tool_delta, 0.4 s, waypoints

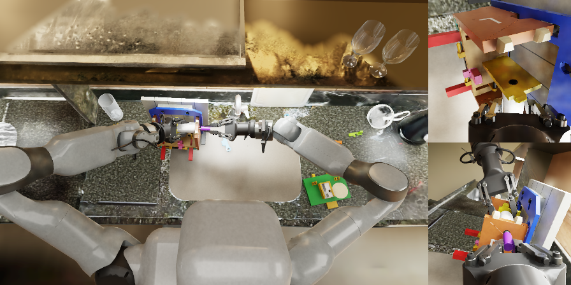R -18 1035 420, -96 26 10, 3 -27 96, 17. L -90 1035 425, 52 75 41, 4 -50 86, 38. Camera 1217, 1 94 33, 100 -1 0

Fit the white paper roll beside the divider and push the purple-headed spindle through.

R502500505500500500485 L500500500500500500485
